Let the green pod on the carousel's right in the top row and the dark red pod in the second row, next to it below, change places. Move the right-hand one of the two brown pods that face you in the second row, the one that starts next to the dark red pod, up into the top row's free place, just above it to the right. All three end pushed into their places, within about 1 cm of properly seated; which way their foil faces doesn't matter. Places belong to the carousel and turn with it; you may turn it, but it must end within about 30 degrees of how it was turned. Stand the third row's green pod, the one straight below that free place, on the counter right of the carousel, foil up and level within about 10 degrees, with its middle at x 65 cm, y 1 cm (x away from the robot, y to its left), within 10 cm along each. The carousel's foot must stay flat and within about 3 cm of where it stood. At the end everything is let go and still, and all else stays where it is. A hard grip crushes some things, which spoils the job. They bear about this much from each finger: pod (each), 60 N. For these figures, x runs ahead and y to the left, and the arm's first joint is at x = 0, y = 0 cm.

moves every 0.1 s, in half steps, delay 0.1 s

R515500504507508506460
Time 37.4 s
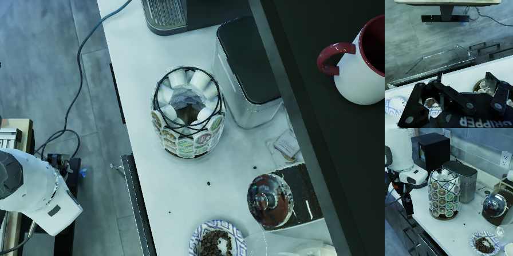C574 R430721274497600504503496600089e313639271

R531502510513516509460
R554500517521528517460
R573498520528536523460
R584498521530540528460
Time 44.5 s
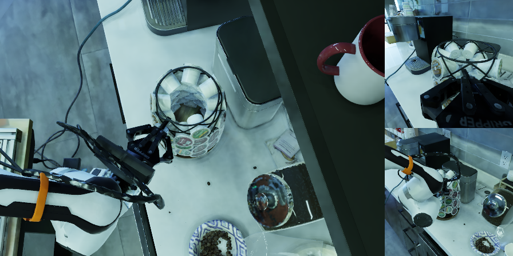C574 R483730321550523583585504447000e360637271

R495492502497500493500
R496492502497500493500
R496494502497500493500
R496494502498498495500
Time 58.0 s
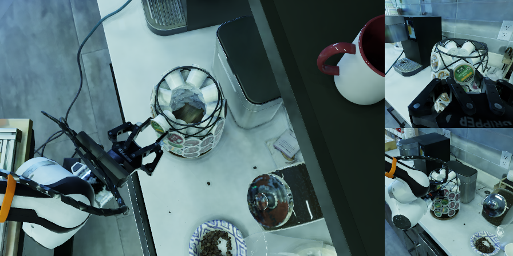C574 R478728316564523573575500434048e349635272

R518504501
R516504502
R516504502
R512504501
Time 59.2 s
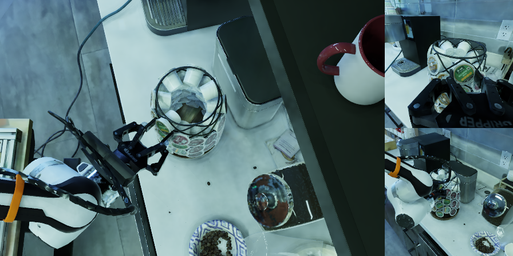C574 R481729316564523573575500434057e352635272

R496500500500500500516
R495498498500500500506
R497498499
R497496499
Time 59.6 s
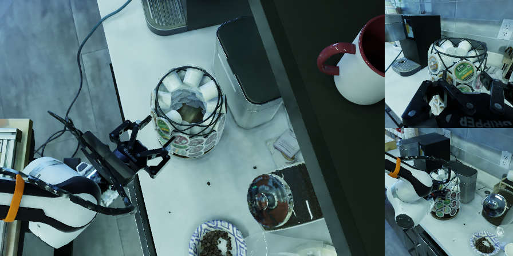C574 R481729316564523573575500434073e351635272

R497496499
R497496499
R497496499
R497496499
R497496499
R491494489
R484492479
R485496463500488500500
R489502446498474501500
R506510445499460503500
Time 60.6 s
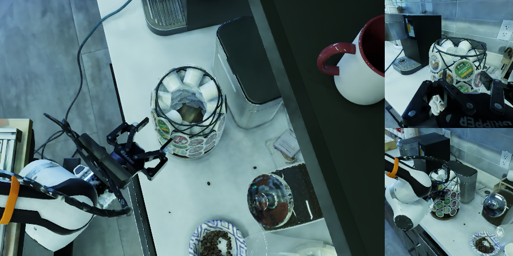C574 R479729313561524576578498438073e351635271

R525520449501454506500
R547534463500448509500
R562548476499446512500
R569556488499446513500
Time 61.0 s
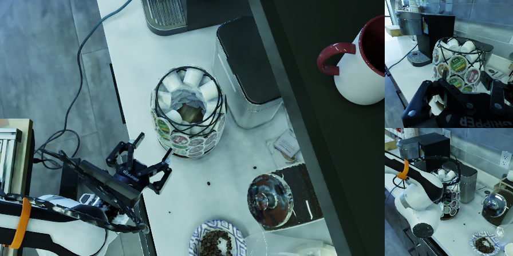C574 R480728307543525587590495457073e360637268

R568558495499452513500
R556552497499462513500
R544546504499472512500
R534536507499478512500
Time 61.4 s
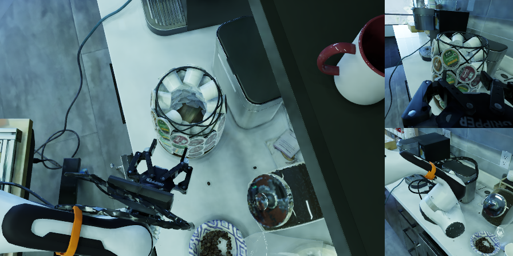C574 R487734307525526593597496475073e376642266

R526528508500480511500
R518520505500486511500
R513520509500488511500
R509520511499492512500
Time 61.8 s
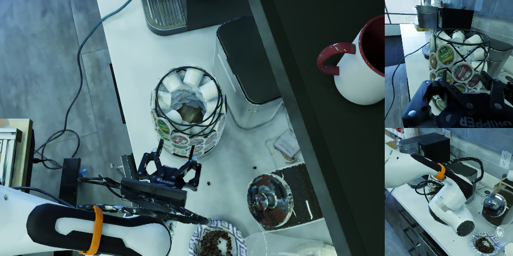C574 R490736309520526594598496480073e382645265

R507520515499492512500
R506520513499494512500
R508520512498494510500
R507522506498496510500
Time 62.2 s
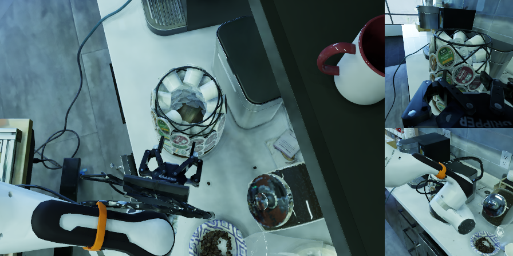C574 R489736311519526595598496482073e383646265

R510520502498496510500
R510520498498496510500
R510520498498498510500
R510520498498498510500
R510520498498498510500
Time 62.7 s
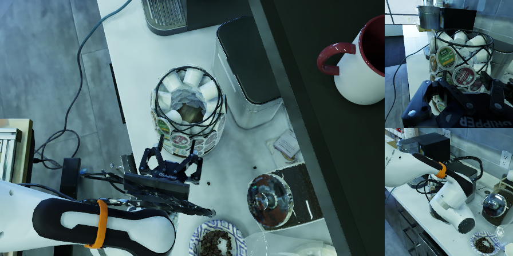C574 R490736312518526595598497482073e383646266

R507520497497496508500
R505514498498498505500
R504508498
hold
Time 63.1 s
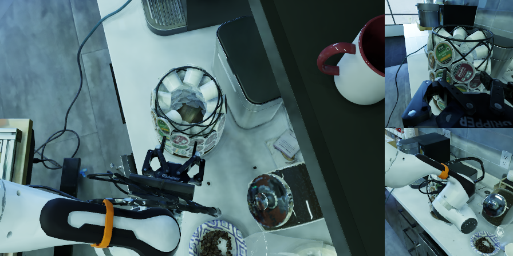C574 R491739311517528595598500483073e385647265

hold
R496494502
R496494502
R496496502
R496496500
R496496500
R494496501
R494496501500504500500
R494496501
R494496501
R494496501
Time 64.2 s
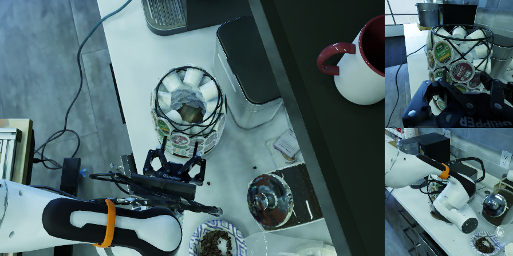C574 R491739311516528595599500483073e385648265

R496498500
hold
hold
R506502499
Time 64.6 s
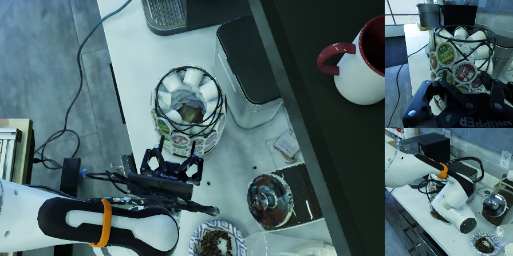C574 R489738311517528595598501482073e384647266

R506502499
R504502500
hold
hold
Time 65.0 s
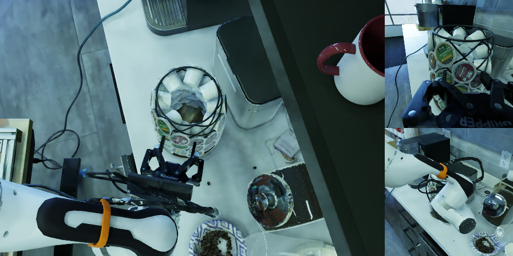C574 R490738311518528594598501481073e384647266

hold
R501500502500498500464
R502500499500498500464
R502500499500498500467
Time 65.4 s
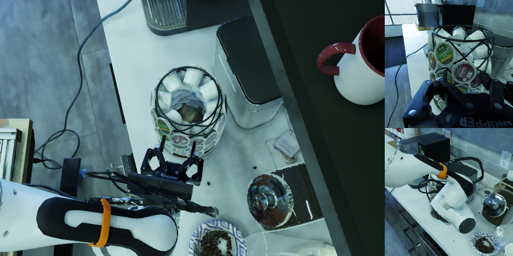C574 R490738311518528594598501481060e384647266

R502500499500498500478
R502500499500498500488
R502502499500498500490
R502502499500498500490
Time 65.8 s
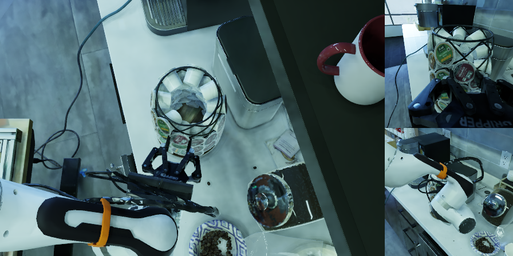C574 R490738311518528594598500481048e384647266

R502500499500498500490
hold
hold
hold
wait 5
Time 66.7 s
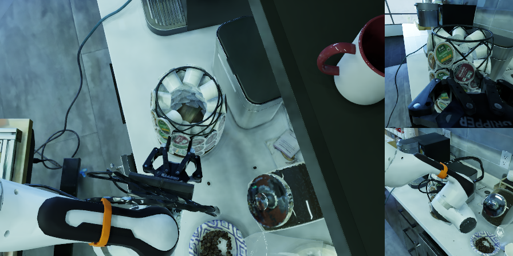C574 R491738311517528594598500482048e384647265

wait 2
R498498495506502499490
R496496486512504497490
R495492474512504497490
R494488463512506497490
R493484451508506494490
